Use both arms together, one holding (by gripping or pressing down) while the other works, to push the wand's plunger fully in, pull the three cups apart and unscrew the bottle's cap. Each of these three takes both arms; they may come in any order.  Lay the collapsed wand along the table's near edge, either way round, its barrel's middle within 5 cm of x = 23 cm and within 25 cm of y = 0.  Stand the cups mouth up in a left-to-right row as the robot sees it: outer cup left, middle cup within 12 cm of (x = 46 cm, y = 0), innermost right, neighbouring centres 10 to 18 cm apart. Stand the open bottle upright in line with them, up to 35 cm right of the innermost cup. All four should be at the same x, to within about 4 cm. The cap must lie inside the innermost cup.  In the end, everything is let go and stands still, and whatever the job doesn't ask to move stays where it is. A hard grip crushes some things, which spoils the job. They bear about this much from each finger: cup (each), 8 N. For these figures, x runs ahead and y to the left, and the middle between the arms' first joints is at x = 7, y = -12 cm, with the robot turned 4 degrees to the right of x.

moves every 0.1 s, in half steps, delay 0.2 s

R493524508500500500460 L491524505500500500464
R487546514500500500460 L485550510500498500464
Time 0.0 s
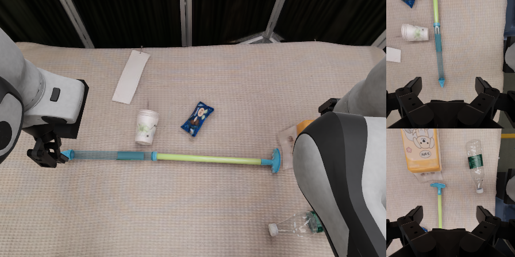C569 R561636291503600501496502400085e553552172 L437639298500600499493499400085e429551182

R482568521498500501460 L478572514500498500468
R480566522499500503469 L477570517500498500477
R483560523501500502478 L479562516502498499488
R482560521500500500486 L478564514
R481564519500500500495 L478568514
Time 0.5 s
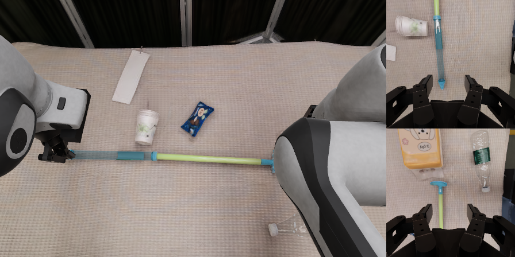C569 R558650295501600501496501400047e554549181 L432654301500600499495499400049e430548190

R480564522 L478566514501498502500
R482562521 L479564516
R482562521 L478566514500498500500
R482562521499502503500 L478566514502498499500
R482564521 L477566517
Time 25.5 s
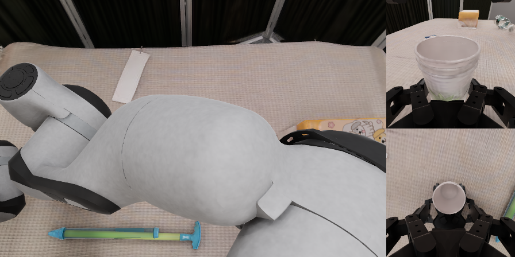C569 R433679305499600499527499404070e524563249 L438705307590534526528500404055e406568267

R501504502
R501504502
R499504503
hold
hold
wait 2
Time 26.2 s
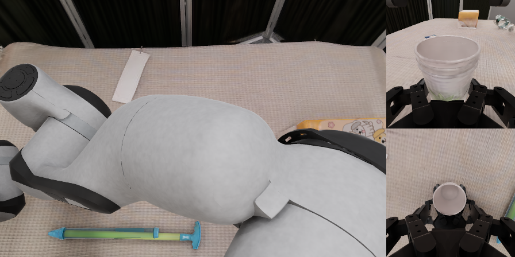C569 R433679306500600499527500404070e524563250 L439705307590534526528500404055e406568267

R503514501
R505526502
R505530502
R503522501
R503512501
R502512499502498499500
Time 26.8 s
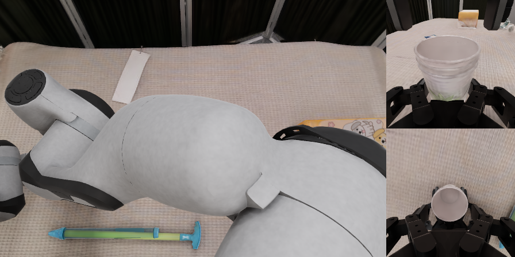C569 R434684306500600499527499404070e523565251 L438705307590534526528500404055e406568267

R503514501
R500514500
R500514500
R500510500
R500504500
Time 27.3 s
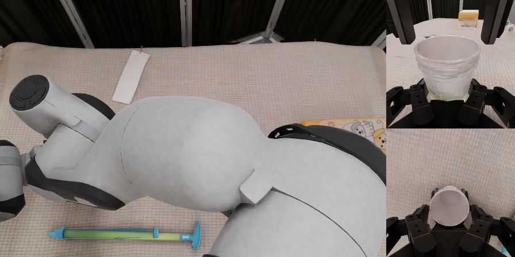C569 R434687306500600500528500404070e522566252 L438705307590534526528500404055e406568267

hold
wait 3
R502498499500500500492
R502500499500500500492
R502500499500500500493
hold
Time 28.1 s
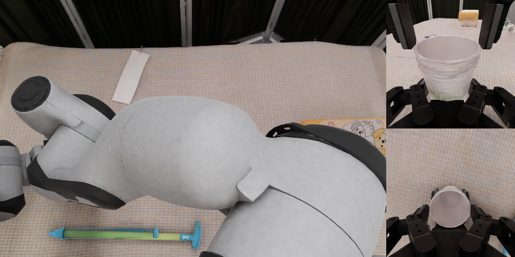C569 R434688306500600500528500404062e522566252 L438705307590534526528500404055e406568267

R500490500
R500480500
R499446498
R501422497
R501404497
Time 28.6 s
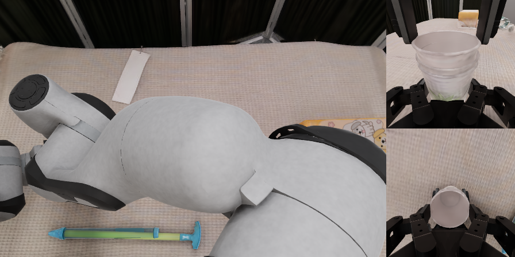C569 R434684306500600501527501404062e523564250 L439705307590534526528500404055e406568267

R501404497
R499448498
R499486498
R499514498
R496508500
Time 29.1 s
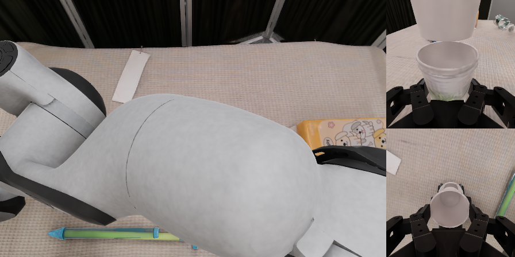C569 R435665306501600501527500404062e527558244 L438705307590534526528500404055e406568267

R498494501
R500496500
hold
hold
hold
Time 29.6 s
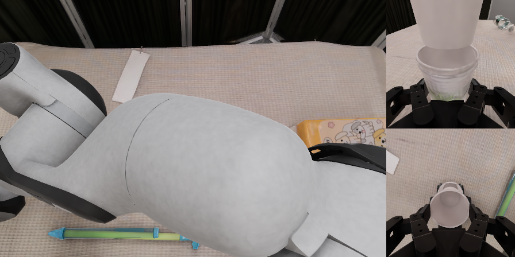C569 R434666306500600500528500404062e527558244 L438705307590534526528500404055e406568267

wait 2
R527500499
R553500501
R574500499
R573500497
R570504494
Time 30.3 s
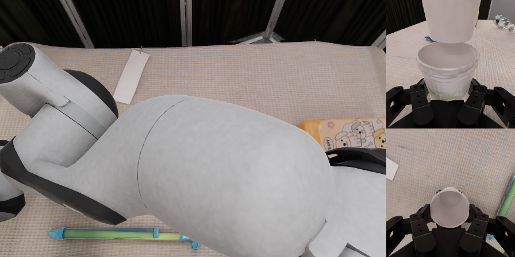C569 R443667307501600500528500404062e531556242 L439705307590534526528500404055e406568267

R568512495
R567520498
R564526497
R563530498
R562534496
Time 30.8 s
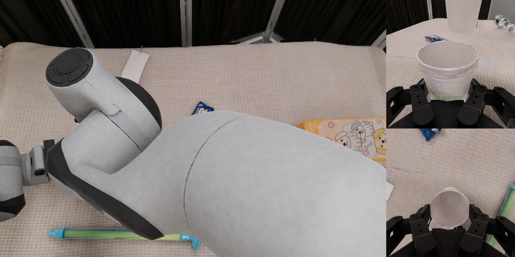C569 R461671307501600500528500404062e537551235 L439705307590534526528500404055e406568267

R559536495
R560538497
R558536498
R558536498
R554532498
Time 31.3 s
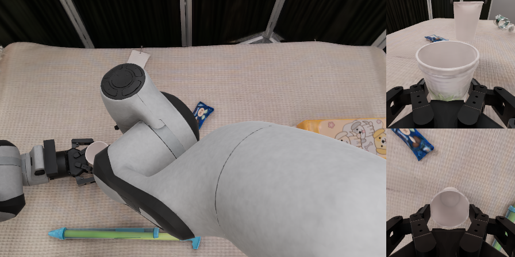C569 R477680307501600500528500404062e540550234 L438705307590534526528500404055e406568267

R547528499
R538522498
R530518497
R524514498
R516508500
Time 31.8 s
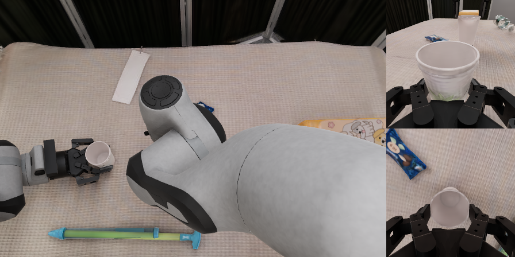C569 R489688306500600500528500404062e542550235 L438705307590534526528500404055e406568267

R509510500
R504514500
R506518499
R507516501
R505512502
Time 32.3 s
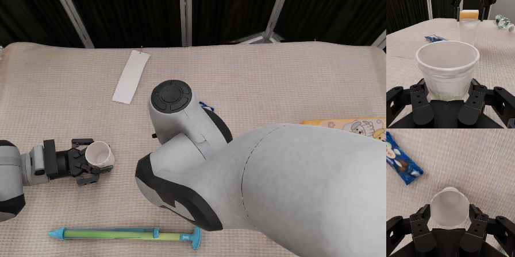C569 R491691306500600500528500404062e542550236 L438705307590534526528500404055e406568267

R505512502
R504510500
R502504499
hold
hold
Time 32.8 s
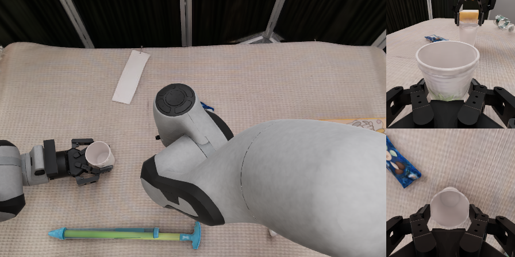C569 R492693306500600500528500404062e542551238 L438705307590534526528500404055e406568267

hold
R500500500500502500509
R500500500500500500509
R500500500500500500507
hold
R495472498
R488444499
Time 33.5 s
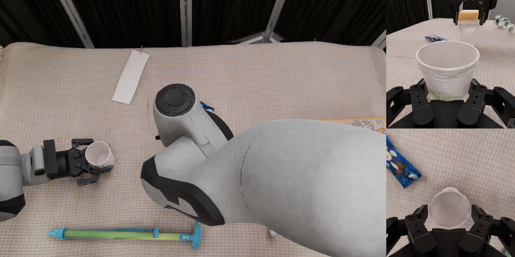C569 R492693306500600500527500404070e542551237 L438705307590534526528500404055e406568267

R461448499
R437476497
R424502498
R454500502
R457492505
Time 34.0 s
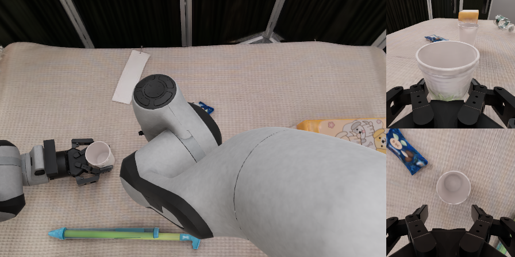C569 R480685306500600500527500404070e541550234 L438705307590534526528500404055e406568267

R446494502
R424496498
R448498501
R454496504
R446496504
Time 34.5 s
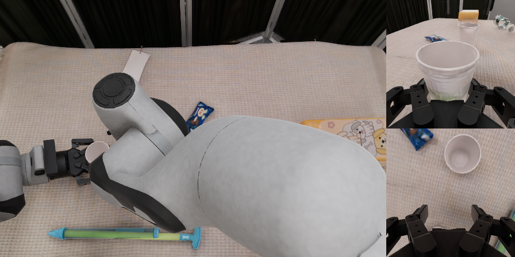C569 R466683306500600500527500404070e536553239 L438705307590534526528500404055e406568267

R425494500
R447498499
R456498503
R446496504
R426494501
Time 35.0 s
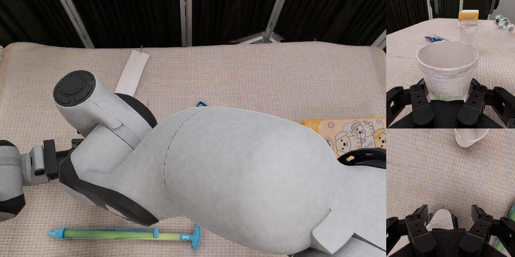C569 R453682306500600500527501404070e531557244 L438705307590534526528500404055e406568267

R447496499
R466510505
R473520505
R465524503
R470518500
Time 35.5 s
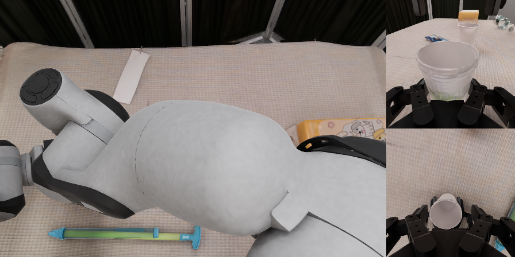C569 R439683306500600500527500404070e526561248 L438705307590534526528500404055e406568267

R480510504
R488508504
R495512503
R498516501
R499516503
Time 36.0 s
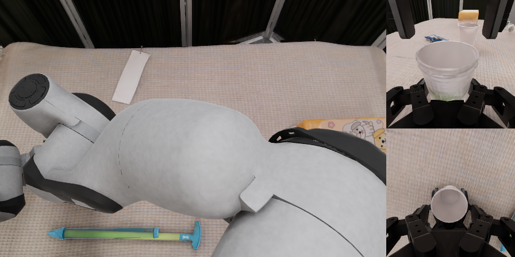C569 R434686306500600500527500404070e522565251 L438705307590534526528500404055e406568267

R498518501
R499516503
R499510503
hold
hold
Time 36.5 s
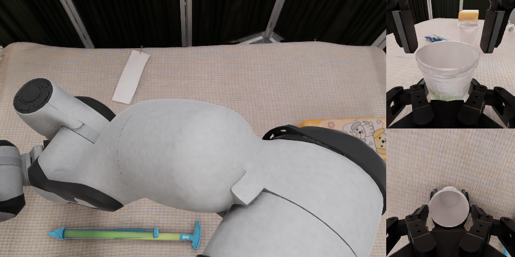C569 R434690306500600500527500404070e521566252 L438705307590534526528500404055e406568267

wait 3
R500500500500500500491
R500500500500500500491
R500500500500500500493
hold
hold
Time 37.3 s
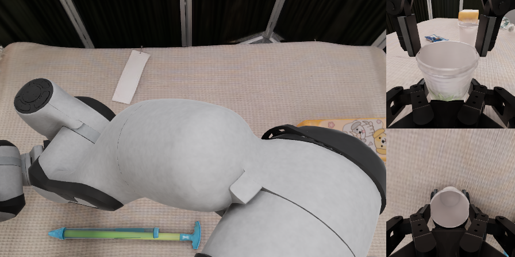C569 R434690306500600500527500404061e521566251 L438705307590534526528500404055e406568267

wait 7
R500490500
R500480500
R500444500
R501418497
R503400496
R502404495
R501448497
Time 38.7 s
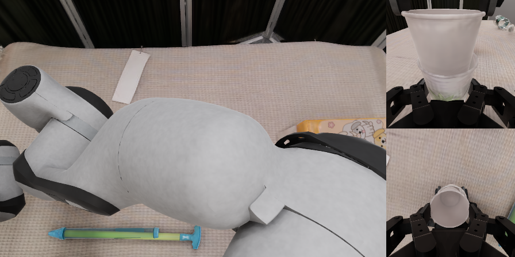C569 R434674307500600501527501404061e524562248 L439705307590534526528500404055e406568267

R501488497
R501512497
R497506499
R498494501
hold
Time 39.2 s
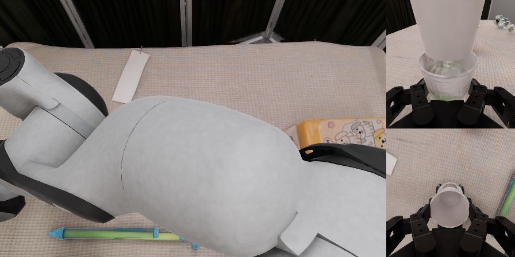C569 R434668306500600500527500404061e526559244 L439705307590534526528500404055e406568267

hold
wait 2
R527500499 L500504500
R555500500 L500508500
R574504499 L500510500
R572508498 L501508502
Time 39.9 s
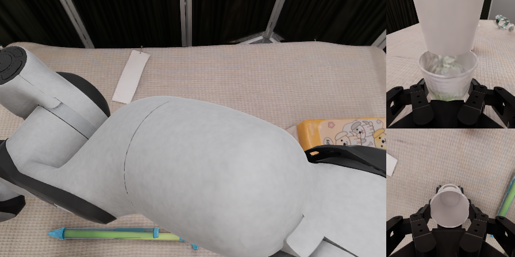C569 R440668306501600500527500404061e528558243 L438706307590534526527500404055e406568268

R564512497 L501506502
R556528499
R547546499
R539558497
R528558501
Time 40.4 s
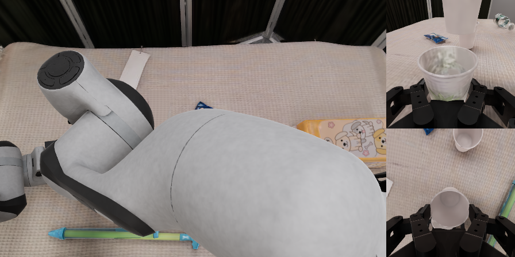C569 R456674306500600500527500404061e534553238 L438707306590534526527500404055e405570269

R519550506
R511544503
R508534502
R508526502
R504516503
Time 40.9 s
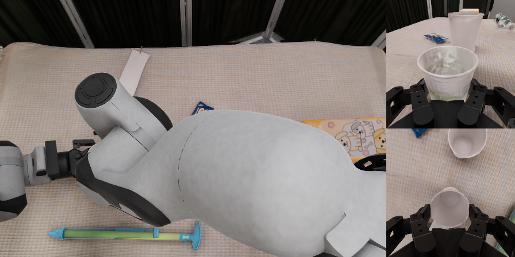C569 R462686306500600500527500404061e534555242 L439707307590534526527500404055e405570269

R502516504
R499514503
R501518502
R501518502
R501516502
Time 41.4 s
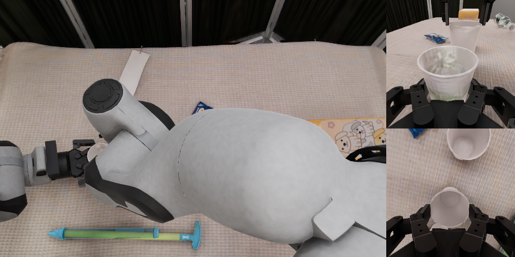C569 R463690306500600500527500404061e533556244 L439707307590534526528500404055e405570269

R499514503
R498510501
R499506503
hold
hold
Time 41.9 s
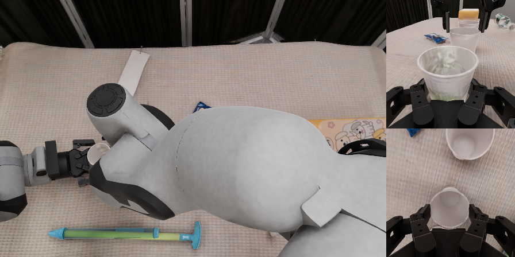C569 R463693306500600500527500404061e532557246 L439707307590534526528500404055e405570269

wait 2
R498502501500500500520 L500500500500500500526
R498500501500500500520 L500500500500500500526
R498500501500500500517 L500500500500500500523
R500500500500500500509 L500500500500500500513
R505474497 L492472498
